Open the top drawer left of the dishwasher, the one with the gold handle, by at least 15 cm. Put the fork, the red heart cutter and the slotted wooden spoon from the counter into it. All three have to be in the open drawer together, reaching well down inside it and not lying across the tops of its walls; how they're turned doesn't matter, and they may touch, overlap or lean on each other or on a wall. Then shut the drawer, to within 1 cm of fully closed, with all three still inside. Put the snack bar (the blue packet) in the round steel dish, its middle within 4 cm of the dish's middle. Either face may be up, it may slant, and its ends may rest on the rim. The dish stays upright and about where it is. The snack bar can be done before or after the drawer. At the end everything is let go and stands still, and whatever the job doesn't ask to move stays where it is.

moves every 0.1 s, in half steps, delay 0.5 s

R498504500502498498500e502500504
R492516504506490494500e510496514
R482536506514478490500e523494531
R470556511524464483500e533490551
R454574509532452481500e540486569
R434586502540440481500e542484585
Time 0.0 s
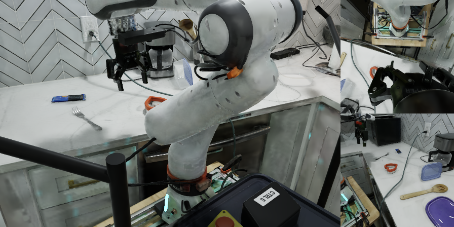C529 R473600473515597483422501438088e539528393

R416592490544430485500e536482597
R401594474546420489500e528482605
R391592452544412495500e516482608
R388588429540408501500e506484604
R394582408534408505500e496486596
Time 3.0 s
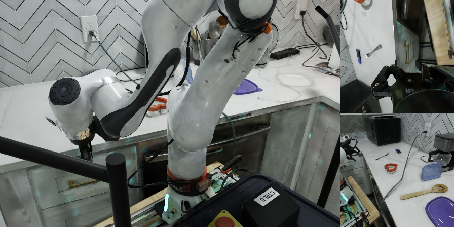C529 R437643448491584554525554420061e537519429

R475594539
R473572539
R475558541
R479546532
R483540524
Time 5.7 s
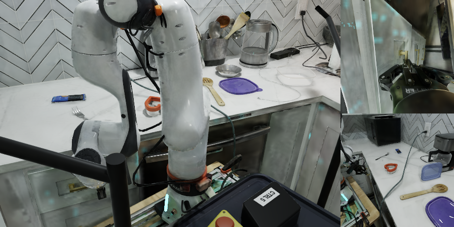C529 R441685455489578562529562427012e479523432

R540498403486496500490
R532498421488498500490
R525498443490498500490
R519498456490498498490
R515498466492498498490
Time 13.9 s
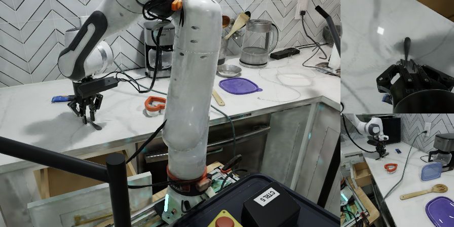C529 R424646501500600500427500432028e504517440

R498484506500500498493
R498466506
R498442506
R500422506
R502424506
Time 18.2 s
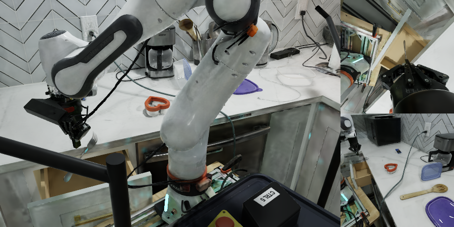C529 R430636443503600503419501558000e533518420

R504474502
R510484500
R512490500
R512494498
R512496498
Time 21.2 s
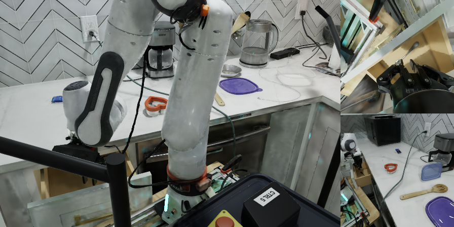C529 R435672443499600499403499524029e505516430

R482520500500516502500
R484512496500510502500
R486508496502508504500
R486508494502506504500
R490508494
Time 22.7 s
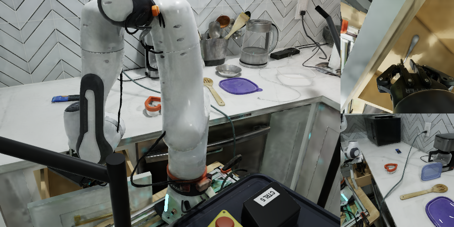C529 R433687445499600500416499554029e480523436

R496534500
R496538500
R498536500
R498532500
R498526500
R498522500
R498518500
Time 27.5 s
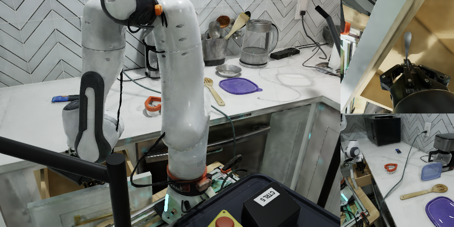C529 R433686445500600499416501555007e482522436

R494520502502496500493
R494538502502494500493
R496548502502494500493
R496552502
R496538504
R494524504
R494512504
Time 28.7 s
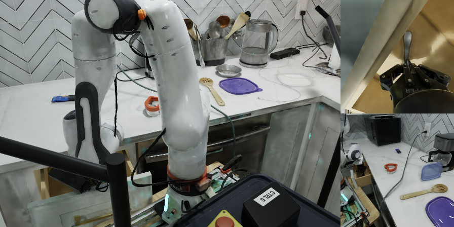C529 R433694445502600499416502554007e473527437

hold
hold
hold
hold
hold
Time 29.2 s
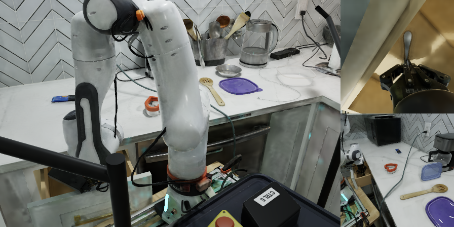C529 R432694445501600500414501552007e472527437

hold
hold
hold
R502500498500500500515
R502500498500500500515
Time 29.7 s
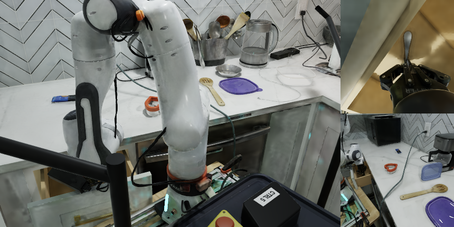C529 R432694445501600500414501552007e472528437

R502498500500500502515
R502498500500500500505
R504472498500486500500
R504444494500472500500
R508394492500456500500
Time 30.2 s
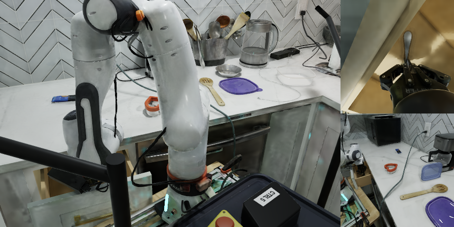C529 R432694445501600500415501552012e472527437

R512350490500442498500
R514314494500454500500
R518294500500470500500
R522288501498482502500
R524290499498488502500
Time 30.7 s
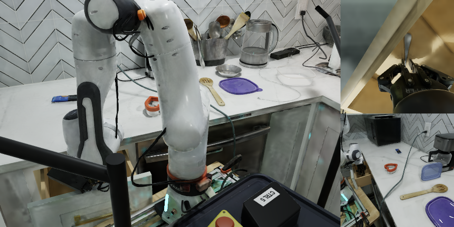C529 R432692444500600500412500547022e476526436

R532300507496490502500
R536306517496492502500
R551334553494492500500e669546442
R564360587494492500500e633548445
R581402618494494500505
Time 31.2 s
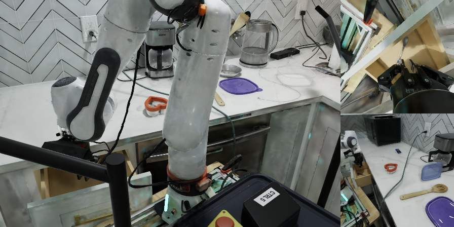C529 R430663444501600501404501528022e509516429

R591434636496494500505
R595458644496492498506
R597468644496492498500
R595470644496492498505
R595470644496492496500
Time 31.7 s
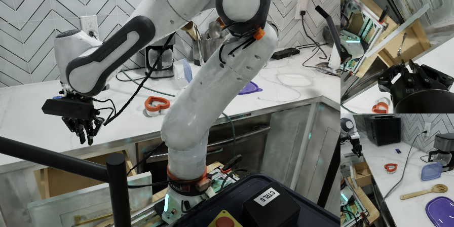C529 R437634453500600501403500526023e542521421

R593468646496492496506
R593470650496490496500
R592472652496490494500
R592474654494492494500
R583476642494492492505
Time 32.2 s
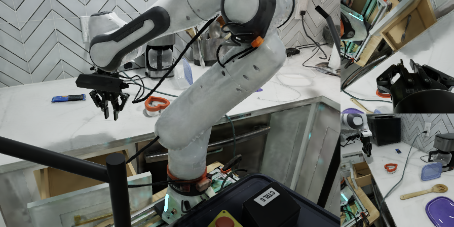C529 R453628480499600501403498526031e548524416

R575478630496492492505
R558482601496492492500
R544484577496492492500
R527488547496492494500
R517488528496492496500
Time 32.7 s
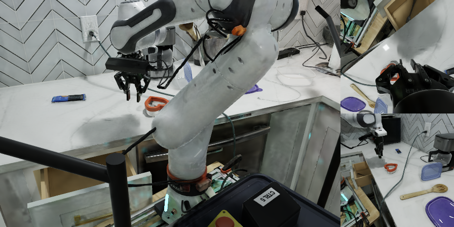C529 R469624507497600502403497525036e545522418

R508488514496492496500
R506488508496494498500
R506488506496494498500
R506486504496494498500
R506488502496494498500
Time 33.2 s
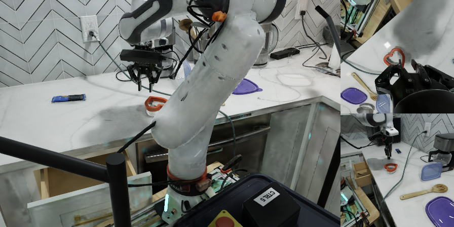C529 R478623523499600501403499525040e539519425

R504492500
R500496498
R496500496
R496500496
R496500498
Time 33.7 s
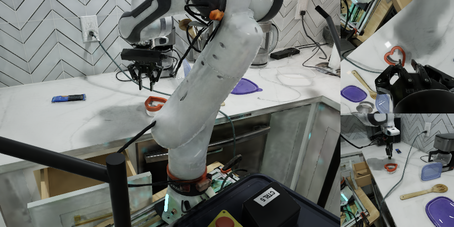C529 R479622524500600501403500523040e538519425

hold
hold
hold
hold
hold
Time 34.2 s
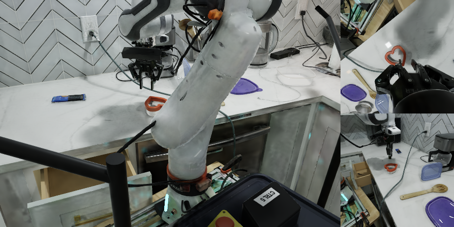C529 R479622524501600499402501521040e537519426

R498526502
R498552504
R496580506
R492600508
R494598506
R494588504
R492566504
R490550502504498506500
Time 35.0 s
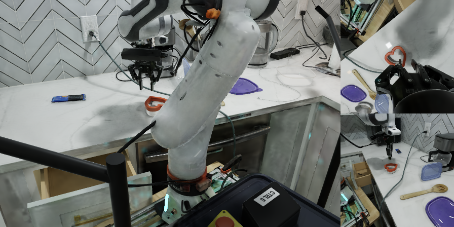C529 R479624524502600499402502521040e535518427

R488532502504498506460
R488522500504498506460
R488514498504498506463
R488510498504498508473
R488508498504498508482
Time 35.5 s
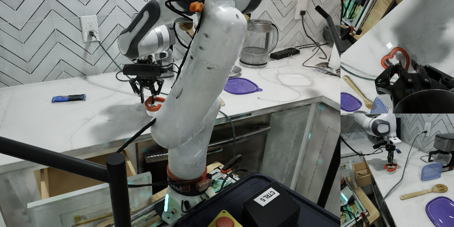C529 R480638525503600498402504522040e528517433

R488508498502498508491
R490488494502500506491
R492466492502500504491
R492440492
R496416492
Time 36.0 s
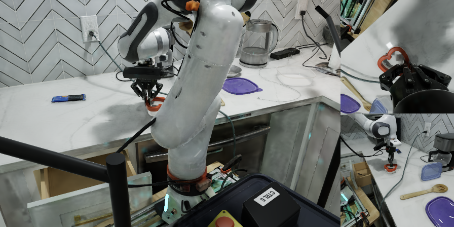C529 R480641525503600498402503521010e526516434

R500416492
R504424494
R508448494
R510466494
R512480496500504494491
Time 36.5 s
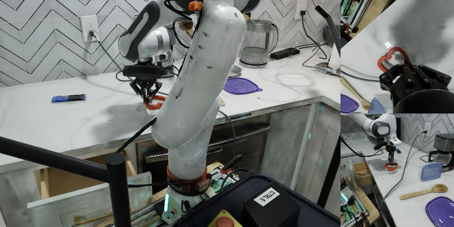C529 R478638526500600499402500521009e528517433

R512484496500504494491
R512486498500504494491
R512486498500504494491
R510486500502504494491
R508488500
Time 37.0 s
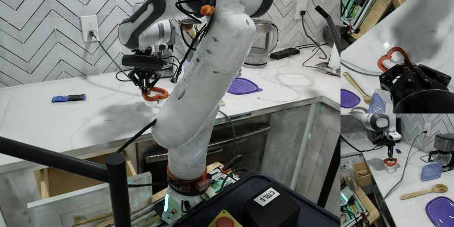C529 R477629525498600499402498520009e533518429

R506494500
R504498500
hold
hold
hold
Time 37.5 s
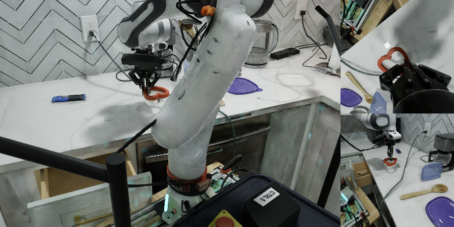C529 R478628525499600499402500521009e534518429

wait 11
R487500474500492500491
R477498449500484500491
R456494401500472502491
R443490363500462502491
R434484335500454504491
R434482323500452506491
R436482319500452506491
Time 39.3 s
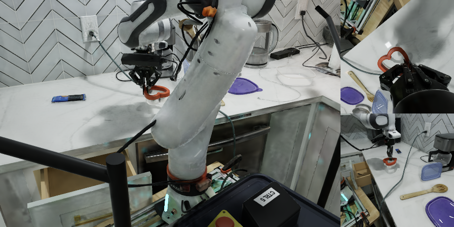C529 R478628524501600500402501520009e535518427

R438484319500452506491
R436484317498452506491
R432486316496454506491
R430488316494454506491
R430490316494454506491
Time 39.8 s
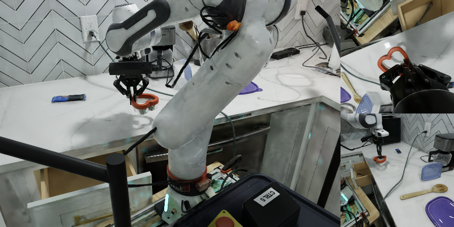C529 R466627500503600500400503496009e544522420

R434518329494458504491
R438546341496462502491
R451592387498476500491
R458628427500488498491
R471654469500496496491
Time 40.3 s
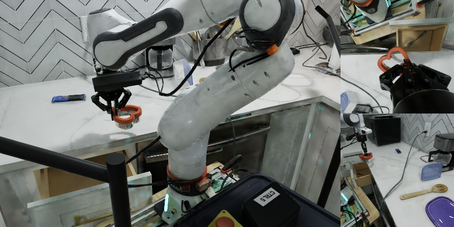C529 R454625469502600502407503465009e557528418

R478666493502500492491
R482668504504502492491
R484666514506502490491
R486656514502502494491
R486646510496502498491
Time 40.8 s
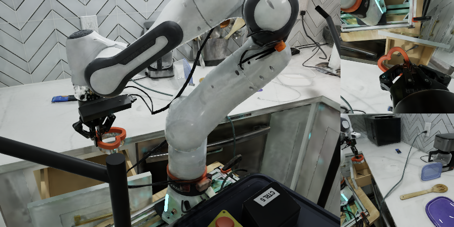C529 R445637447501600504415503447009e553526425

R486638506492502500491
R488632506490502502491
R486610506490502502491
R484592510492502502491
R484560512
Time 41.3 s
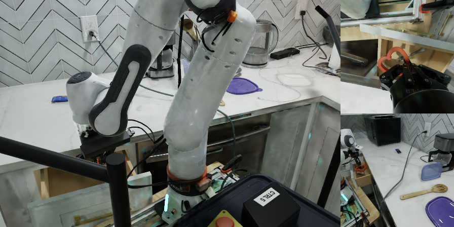C529 R444665446504600506416507446009e521516429

R482536512
R484518514
R484506514
R486502512
R488502512
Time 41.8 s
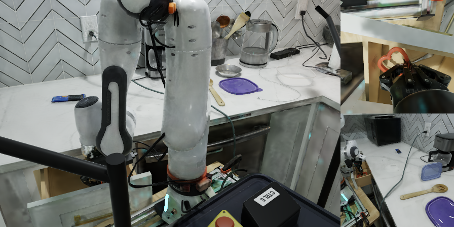C529 R444685445503600501415503447009e490519436

R490502510
R494502508
R498502506
hold
hold
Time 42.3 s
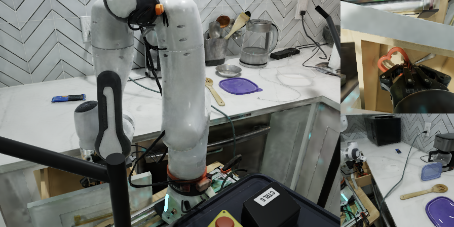C529 R443687446503600500415503447009e485521437

hold
hold
hold
R500500498500502500521
R500498498500502500521
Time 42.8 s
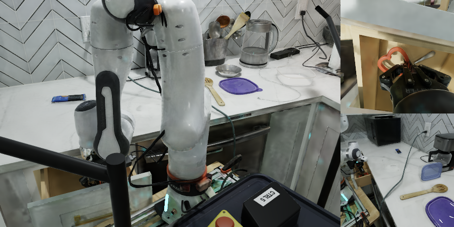C529 R442687447502600500415502447009e484522438

R500498498500500500521
R500498498500500500511
R502470494502500496500
R504442490504500492500
R506390490504500490500
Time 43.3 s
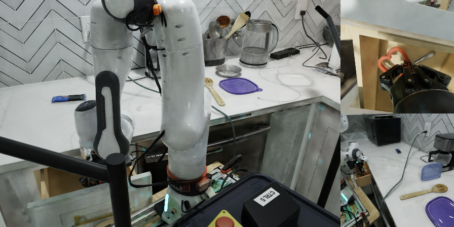C529 R442688447502600500415502447014e484522438

R506346490504500492500
R506310492
R510294490
R518290492
R524294495
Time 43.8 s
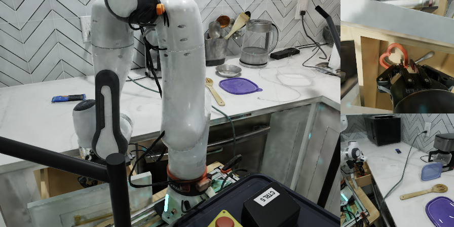C529 R442685447504600500415504447030e489520436

R543314523500500502500
R557332549500502502500
R580376588498506502500
R597414622500510502500
R609448646500512502500
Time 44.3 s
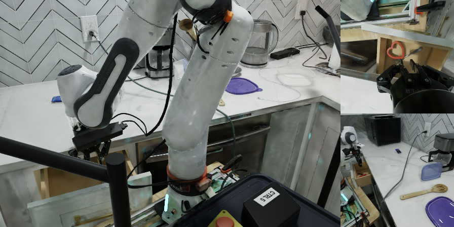C529 R441655447508600502415508448030e525517426

R616468653502512500500
R618478651502512498500
R617482649502512498500
R621482645500512498500
R625482643500512496500
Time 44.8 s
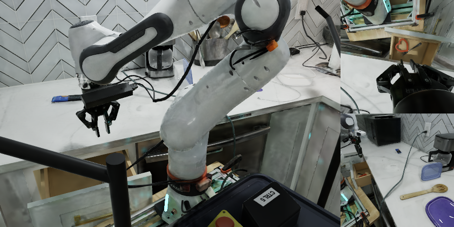C529 R449630459505600501413505450030e552526418

R631486639500512496500
R637490635500512494500
R645494629498512492500
R649496627498514492500
R655498620498514492506
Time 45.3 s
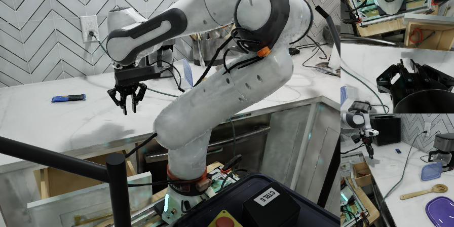C529 R468626487502600501409502458030e556529411

R659500618500512494506
R663504612500512494507
R665506608500512494500
R668508604500512492500
R672508602500512492500
